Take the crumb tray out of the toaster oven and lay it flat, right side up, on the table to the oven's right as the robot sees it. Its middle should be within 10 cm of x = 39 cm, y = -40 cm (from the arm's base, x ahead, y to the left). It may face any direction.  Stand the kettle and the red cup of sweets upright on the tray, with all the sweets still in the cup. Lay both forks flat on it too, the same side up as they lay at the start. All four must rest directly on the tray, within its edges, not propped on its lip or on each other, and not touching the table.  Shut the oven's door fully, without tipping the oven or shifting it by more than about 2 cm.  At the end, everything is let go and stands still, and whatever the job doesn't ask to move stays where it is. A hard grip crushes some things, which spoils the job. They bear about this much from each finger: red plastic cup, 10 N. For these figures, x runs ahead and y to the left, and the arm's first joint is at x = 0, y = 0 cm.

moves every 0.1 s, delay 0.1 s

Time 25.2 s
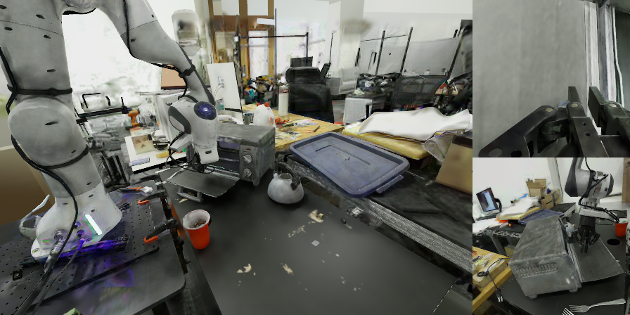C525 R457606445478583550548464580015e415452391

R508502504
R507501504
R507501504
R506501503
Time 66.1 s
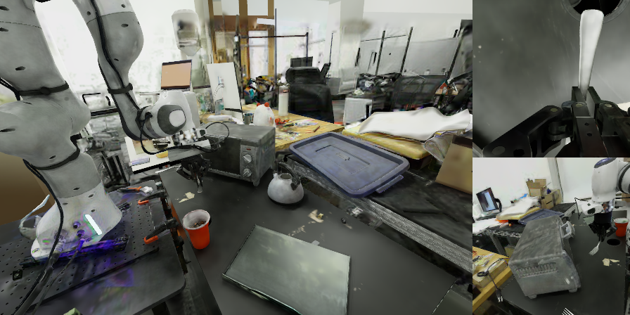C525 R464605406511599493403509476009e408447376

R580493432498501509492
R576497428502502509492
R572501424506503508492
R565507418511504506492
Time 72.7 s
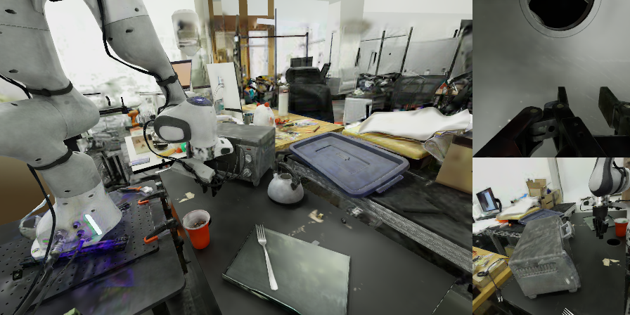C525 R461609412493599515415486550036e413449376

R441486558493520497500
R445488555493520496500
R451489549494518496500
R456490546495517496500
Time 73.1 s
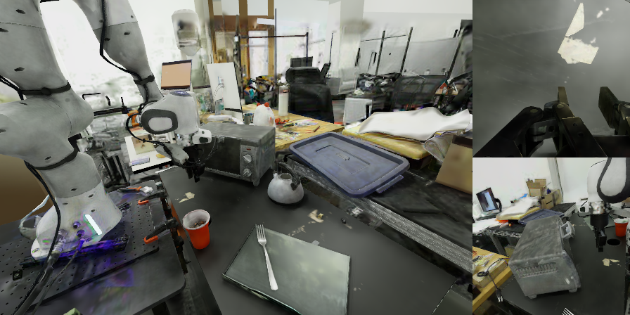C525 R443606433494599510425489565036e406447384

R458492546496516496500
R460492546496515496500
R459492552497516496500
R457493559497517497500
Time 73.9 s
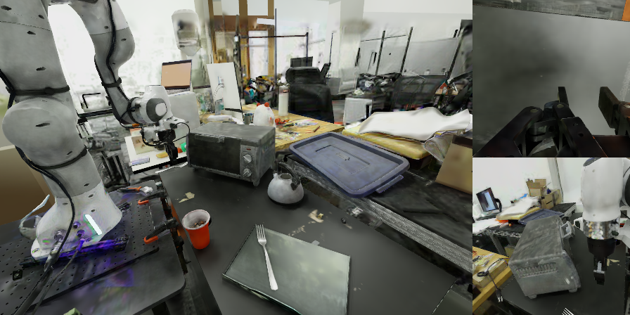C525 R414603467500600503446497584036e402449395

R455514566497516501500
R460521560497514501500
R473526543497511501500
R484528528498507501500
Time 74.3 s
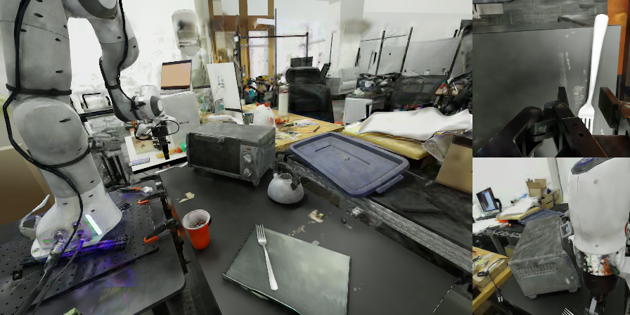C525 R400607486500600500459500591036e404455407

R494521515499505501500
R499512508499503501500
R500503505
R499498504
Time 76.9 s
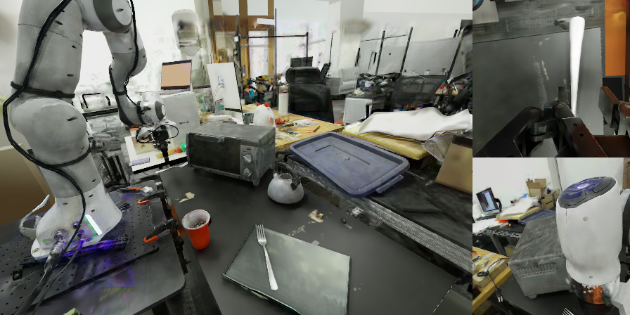C525 R399611488500600499462501593036e406460414

hold
R499506501
R500513501
R500526502
R501539504501499500500
R500541506
R499540507
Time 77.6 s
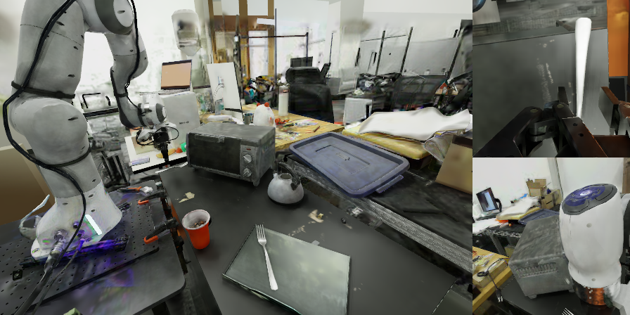C525 R399617486500600498462501593036e407462416

R499533510
R501526512
R502519513
R502515512
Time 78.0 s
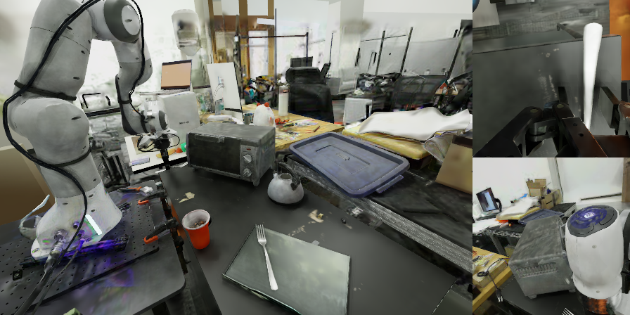C525 R399622486499600498462501593036e408465420

R502512512
R502511511
R502511510502499499464
R502511510502499499464
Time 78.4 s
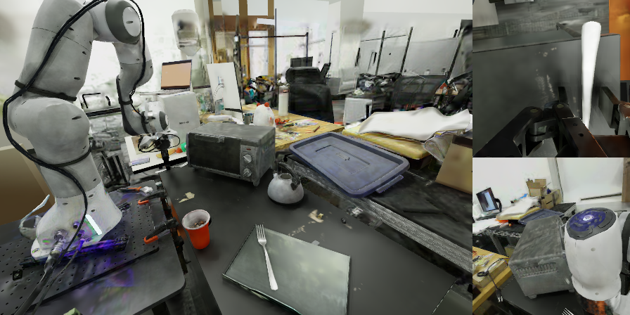C525 R399622487499600499462501592032e408466421

R501511508501499500468
R500509506500499500478
R500505504500500500488
R500504502500500500491
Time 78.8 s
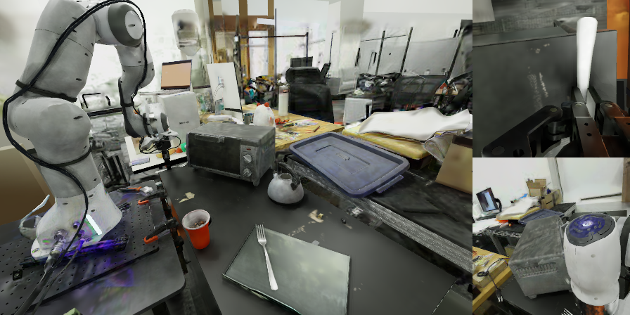C525 R399624489500600500461500592009e408467422

R501504501500500500491
R501504500500500500491
R501504500
R501504499
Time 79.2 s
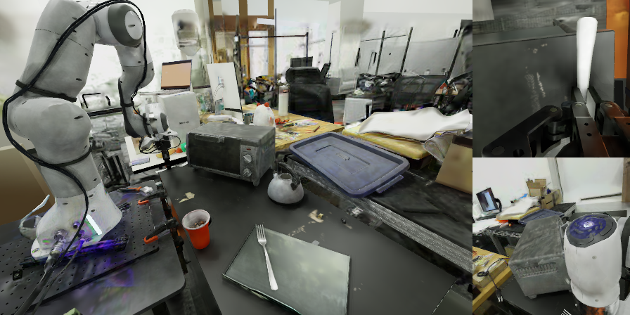C525 R399624489500600500461500592009e407467422

R501504499
R501504499
R501504499
R501504499
R501504499
R501504499
R501504499
R501504499
R501504499
R501504499
R501504499
R501504499
R501504499
R501504499
R501504499
R501496499
R501488499
R501466499
R502443499
R503414496
R505393491
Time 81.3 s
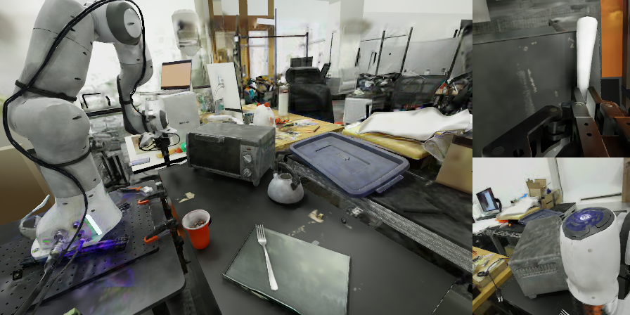C525 R398612494498600502463498593009e405461414

R508383479498499499491
R511382467497499498491
R521391450497501497491
R530401438497503497491
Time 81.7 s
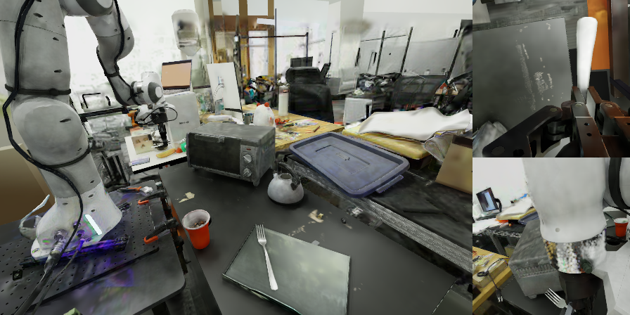C525 R402579494498600502466497594009e393449395

R542422423497506498491
R551439414497509498491
R558463407498511499491
R559480405499513500491
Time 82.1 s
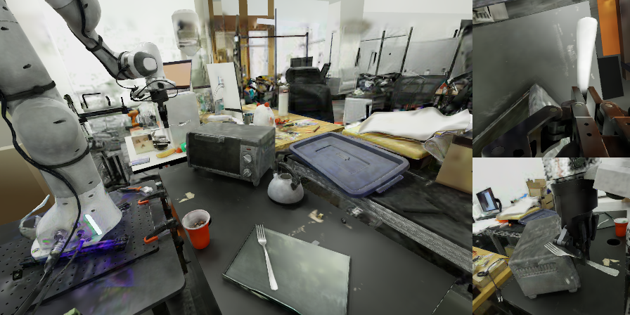C525 R417561478500600501475500597009e380443378

R558495405499513501491
R555502407499513501491
R553505409499513502491
R553505412500513502491
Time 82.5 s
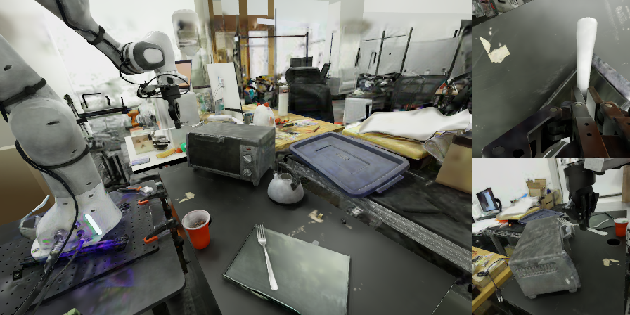C525 R441560451500600500494500600010e373443368

R554504413500513501491
R555505414500513500491
R556508416499512500491
R556512419500511500491
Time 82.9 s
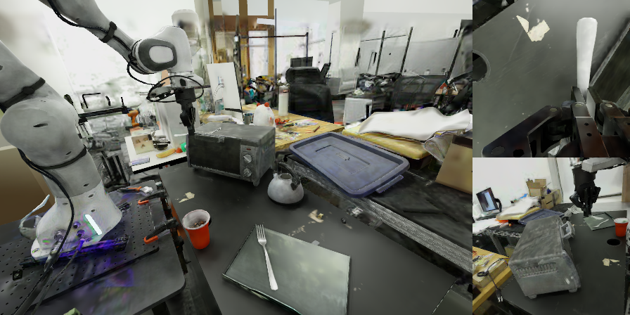C525 R461561427500600500511500599010e374443366

R557519422500511500491
R558525425500510501491
R559532428499509502491
R562536432499509502491
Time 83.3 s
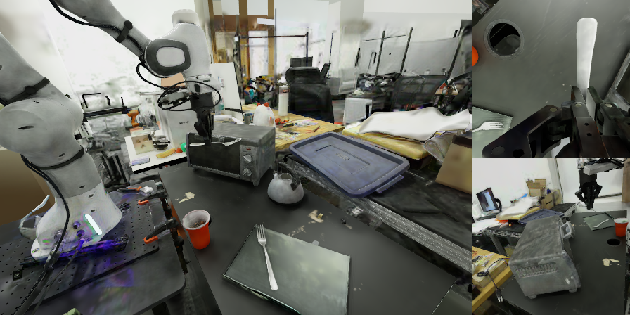C525 R479567405501600500525500597010e383443368

R564542435500508502491
R565546437500507502491
R565551439500506503491
R565555440500505503491
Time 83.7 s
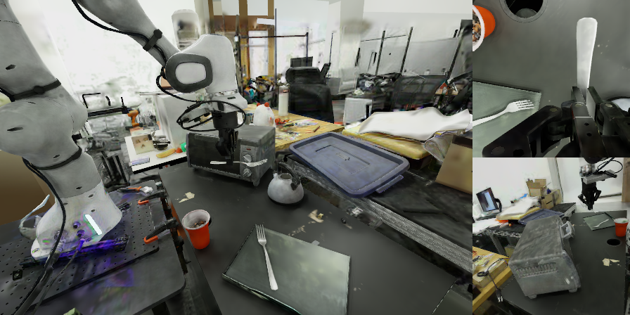C525 R496578387501600500535500594010e401445370

R566557442500505502491
R567558444501505502491
R567558445502506502491
R568557446503506502491
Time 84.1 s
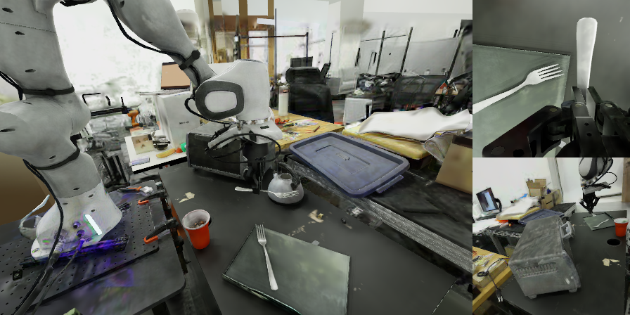C525 R518596366500600497543503590010e427456370

R562557453503505501491
R556557460504504501491
R540553476504502500491
R527549488504501500491
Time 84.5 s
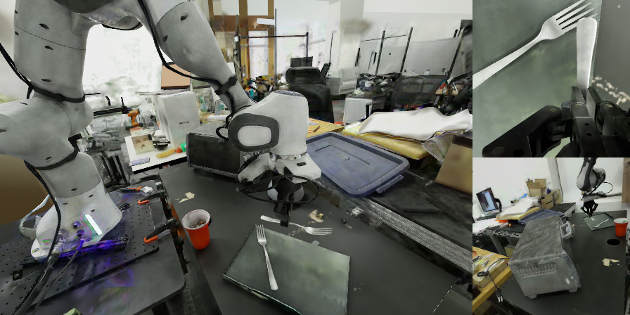C525 R531611353499600496548504588010e443468368

R515536499505500500491
R509523505505499500491
R506509507505499499491
R505499507505499499491
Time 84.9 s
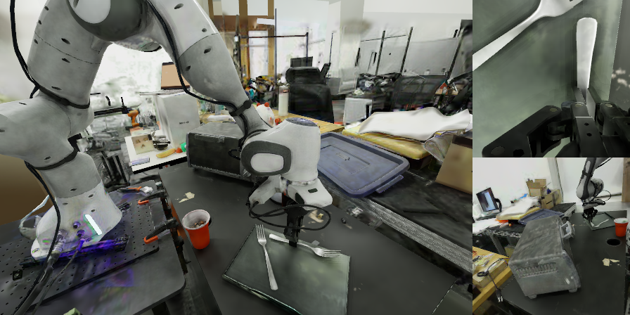C525 R534623351498600495549505587010e450477368

R503494506505499499491
R501494506505499499491
R500495506506499499491
R499495506506499500491
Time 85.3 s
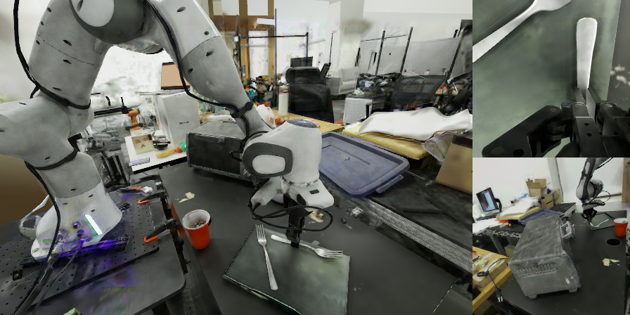C525 R535623352499600496549504587010e451478367

R499495505505499500491
R499495503503499500491
R498495502
R497495502
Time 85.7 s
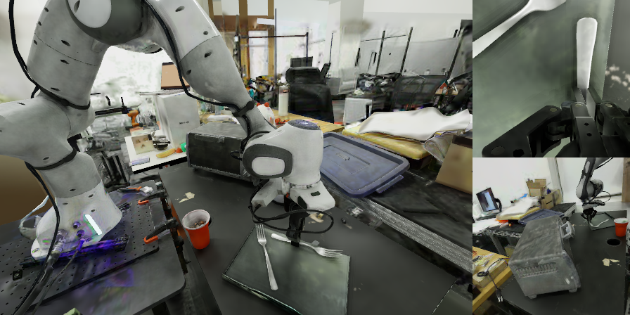C525 R535623353500600500548500588010e451478366

R497496502
R496497502
R495498501
R495499500
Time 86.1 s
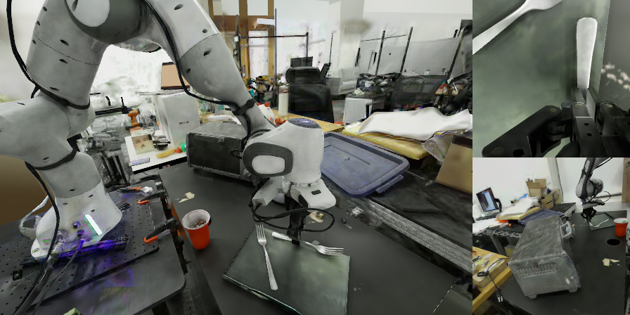C525 R536622353500600500548500588010e450478366

R496500500
R496500500
R497500499
hold
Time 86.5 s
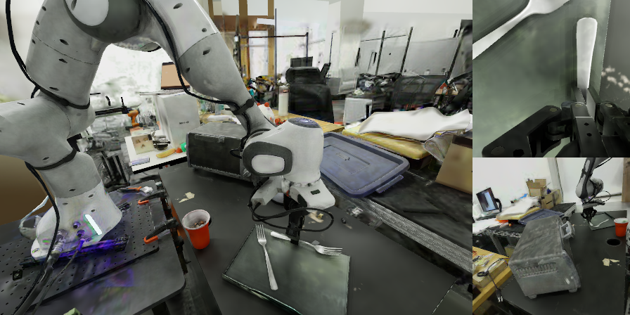C525 R535622353499600500548500588010e450477366

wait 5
R502503499
R503505499
R504507499
R505510498
R505510498
R505510498
R506509499
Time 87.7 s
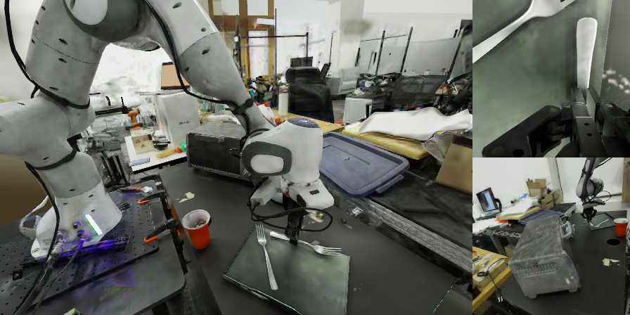C525 R534622353499600500548500588010e450478366

R506509499
R507507499499500499514
R507505499499500499513
R507503499499500499513
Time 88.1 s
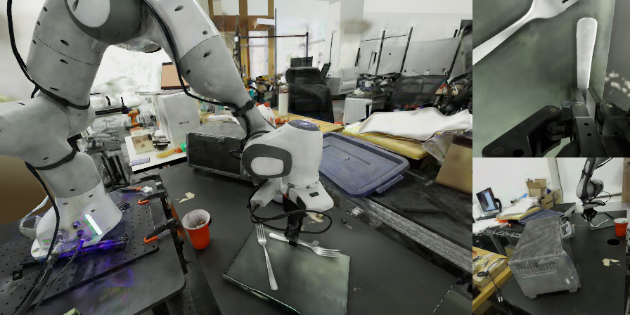C525 R535623353499600500548500588021e451478366

R505502499
R503502499
R500502500
R499502500
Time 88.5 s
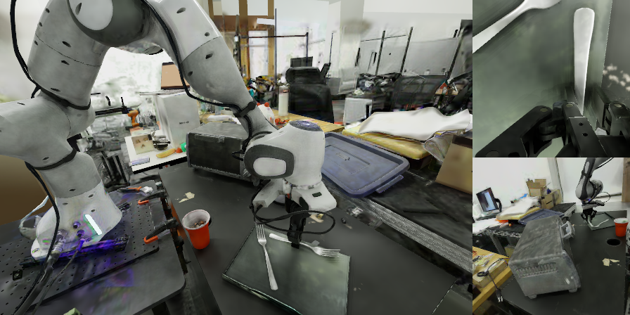C525 R536623353499600500548500588023e451479366

R499502500
R499502500
R499502500
R499502500
R499495500
R499488500
R499469504500502500500
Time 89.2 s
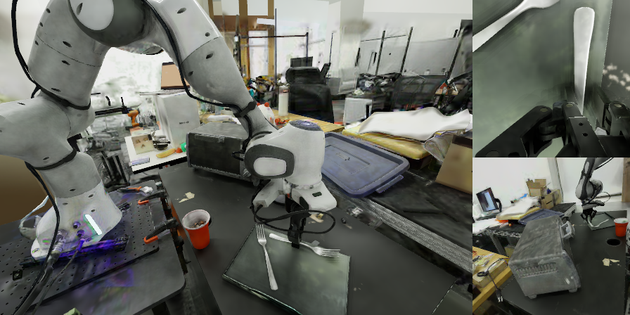C525 R536623353499600500548501588023e451478366

R500451509500503500500
R501433526500508500533
R499421542501512501533
R496416557501516502530
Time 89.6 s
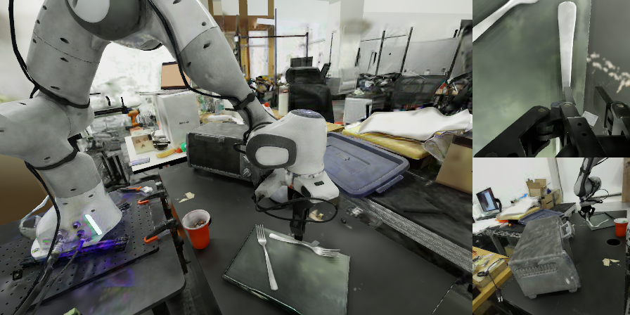C525 R540610360501600499554500584040e446473370

R494416564501518502520
R492419566500520502511
R491422564500521502500
R492429563500522502500
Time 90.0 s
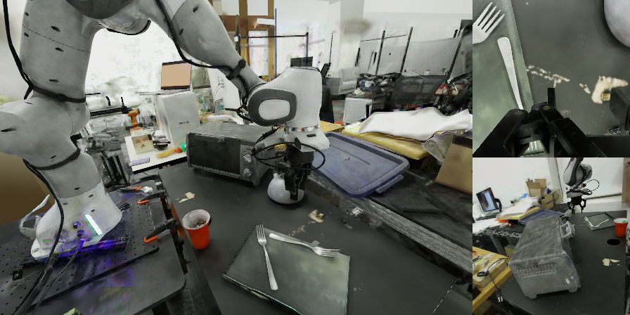C525 R542591380502600500568499574055e439465377

R493435562500522503500
R493448560499522503500
R494459558499522503500
R494472545499519502500
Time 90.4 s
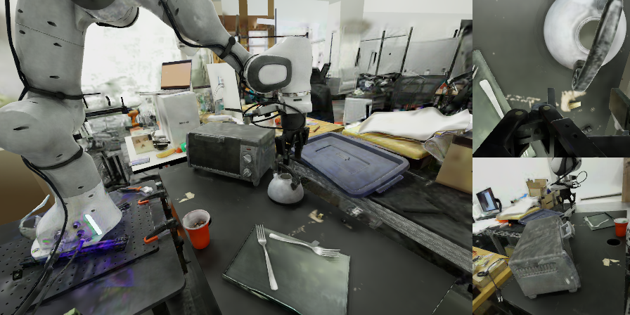C525 R542577401501600501582498557055e434461382

R495481534499515502500
R495497516499510502500
R496510505498507503500
R497517498498504503500
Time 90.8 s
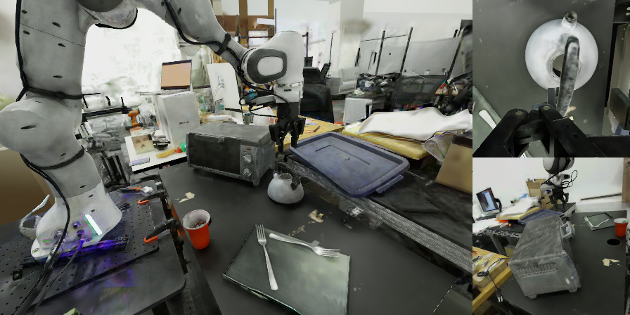C525 R541576411501600501588499547055e434462386

R499519496499502502500
R501511497
R501502499
R500494500
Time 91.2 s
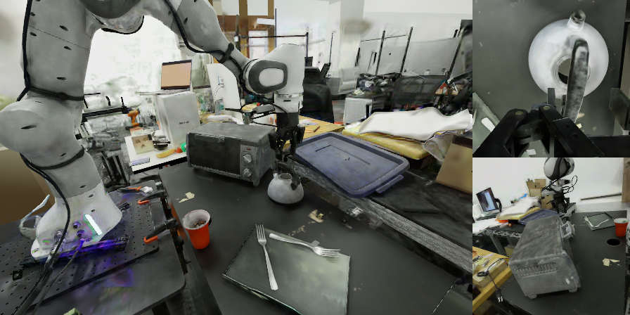C525 R541583410499600499589501546055e436464387

R500490500
R500489500
R499490500
R498491499
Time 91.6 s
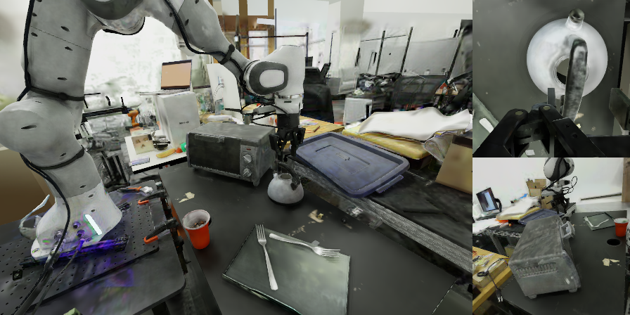C525 R542582410500600500589500546055e436465387

R496492499
R495494498
R495495498
R495497499
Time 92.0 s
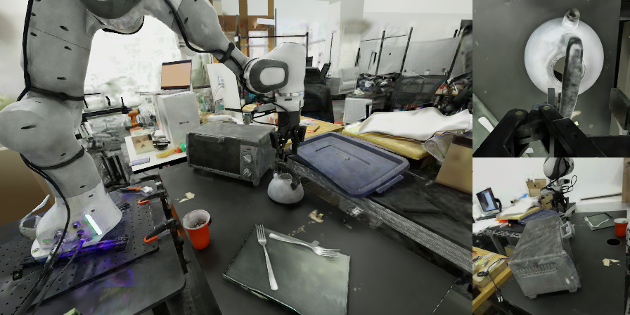C525 R542580410500600500589500545055e436464387

R495499500
R496501501
R497502501
R497502501
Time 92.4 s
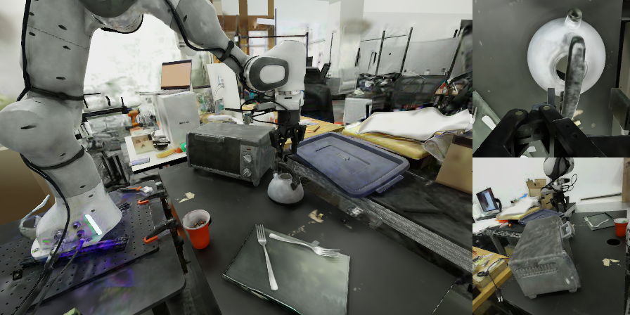C525 R541580410499600500589501545055e435464387

R498501500
hold
hold
hold
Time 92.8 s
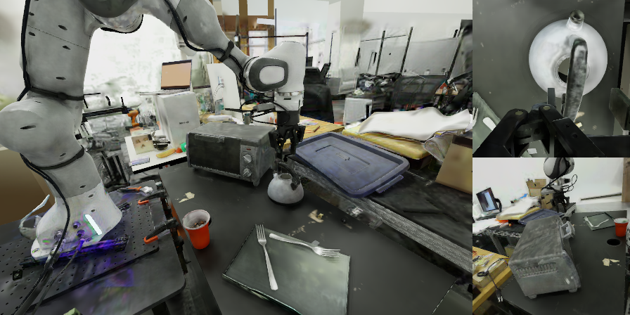C525 R541580410499600500589501545055e435464386

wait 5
R501509501499503499500
R500518501499505499500
R501533502499506499500
R502545502499506499500
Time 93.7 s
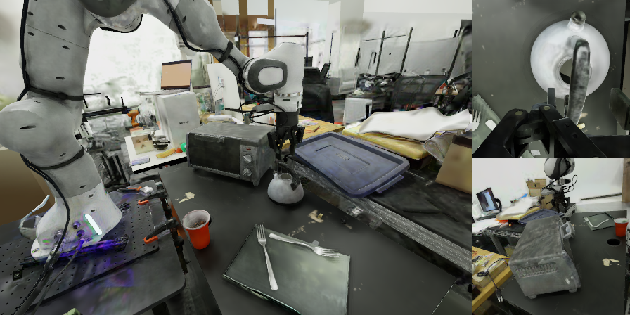C525 R539584410499600500591501541055e436465387

R504548502500504499500
R506545503
R507531503
R508518503
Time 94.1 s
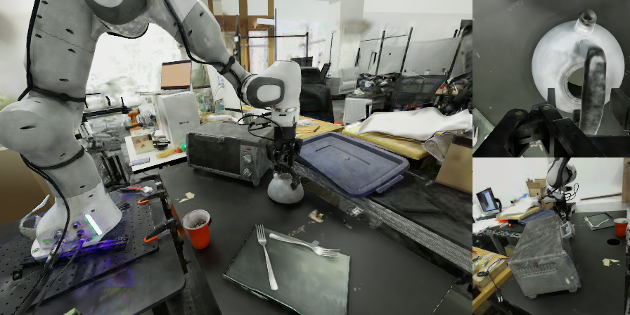C525 R539595410499600499592501540055e439467388

R509508504501501499460
R509504504501501499460
R509504504501501499460
R508504504501501499460
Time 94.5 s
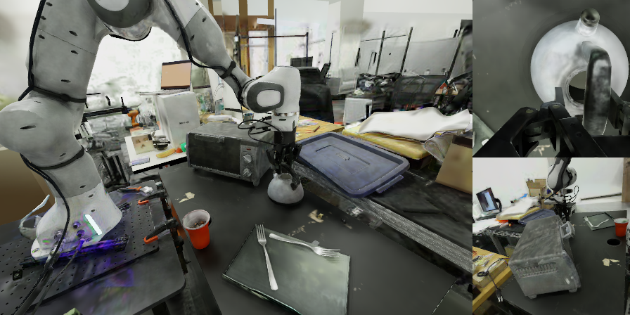C525 R539596410500600499592501540032e440468388

R506504503501501500468
R504505502500501500478
R503505501500500500479
R502505500500500501479
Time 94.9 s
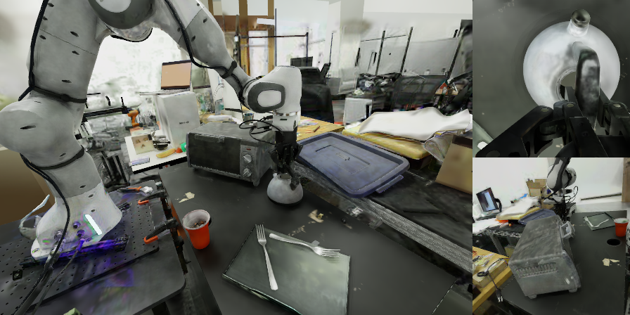C525 R541596411500600500592500539021e440469389

R500505499
R499504499
R498504498
R497504498
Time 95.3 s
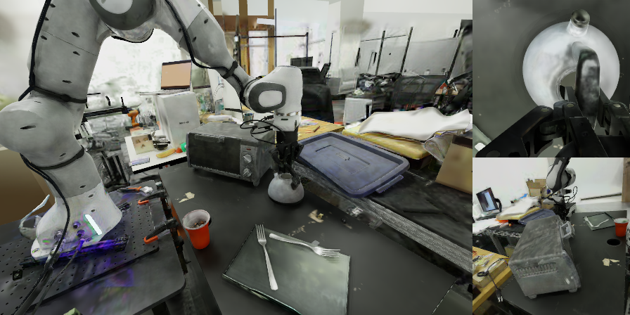C525 R541596411500600500592499538021e440469389

R497497498
R497489498
R497477491499499501490
R496465484499498501490
R495463461499495501490
R492463441499492501490
R488466418500488501490
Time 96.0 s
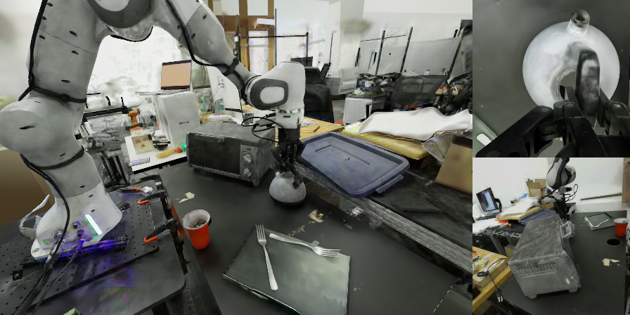C525 R544591402500600500591500540021e440467385

R482470403500486501490
R477473397500485501490
R475473398500485501490
R475473402500485501490
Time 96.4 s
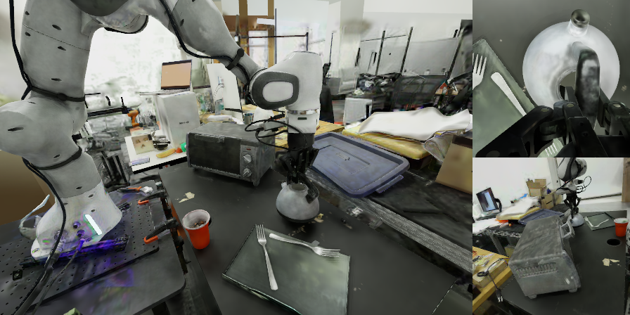C525 R543588373500600499587500549021e439465376

R475474406500484501490
R476474410501484501490
R477475412501484501490
R480483428501486500490
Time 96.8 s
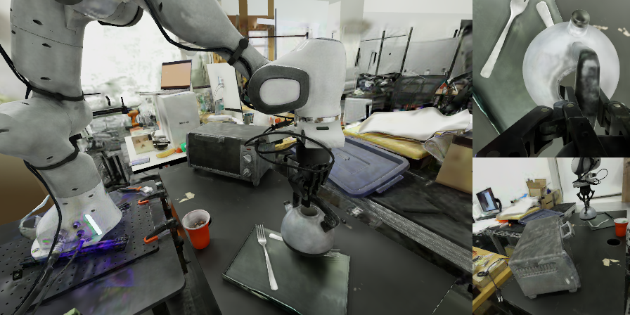C525 R540584342500600498580501560021e437463367

R484490442502488500490
R489503467502491500490
R494515484501493500490
R498517496501495500490
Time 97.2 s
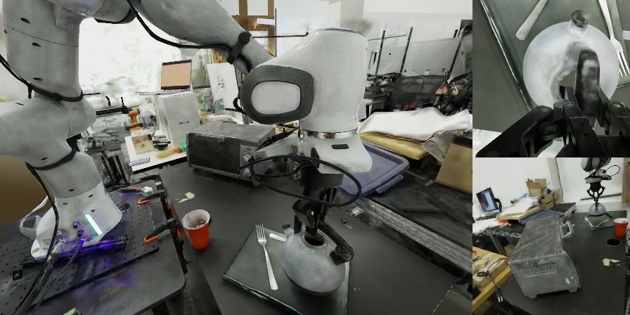C525 R536587327499600500576501565021e438464361

R501515501500496499490
R502506501500496499490
R502497500500497498490
R503491500500497498490
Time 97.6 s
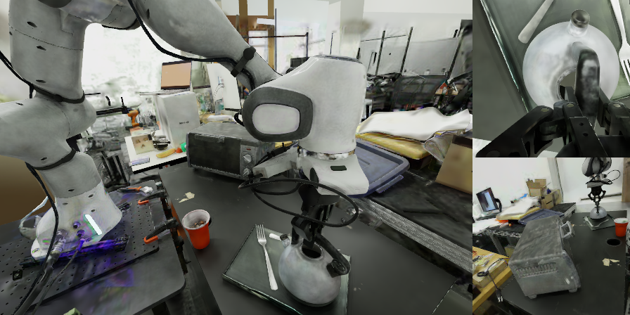C525 R536593327498600499575502566021e440466360

R503488500501497498490
R502488500501497498490
R501489500501497498490
R499490500
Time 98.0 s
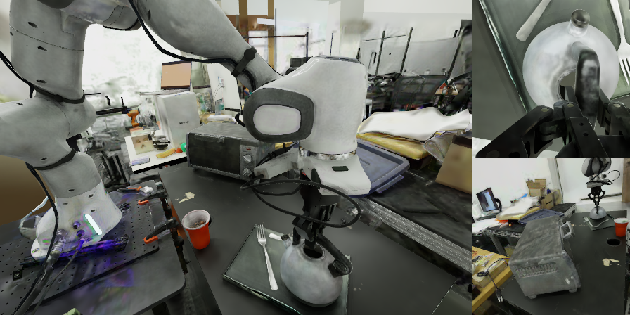C525 R537592327499600500574501567021e440466360

R498491500
R497492501
R496495502
R495498503
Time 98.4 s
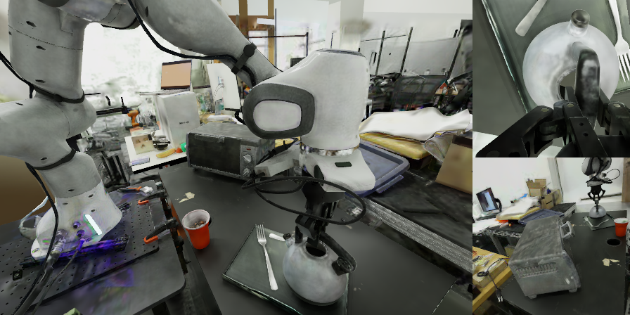C525 R537590326501600500573500568021e439465360

R494500503
R495501502
R496501501
hold
